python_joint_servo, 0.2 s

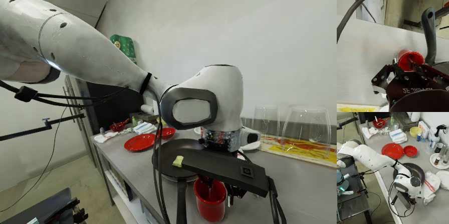R joints -29 35 -13 -92 8 124 -57, 526 -436 80, -2 2 -100, -22 98 3, 38. Camera 281 -538 394, 66 72 -22, 71 -70 -13
arm.servo_j([-0.506, 0.605, -0.227, -1.609, 0.147, 2.170, -0.987])
arm.gripper.move(0.038)

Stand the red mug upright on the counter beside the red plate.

arm.servo_j([-0.516, 0.641, -0.217, -1.591, 0.157, 2.202, -1.004])
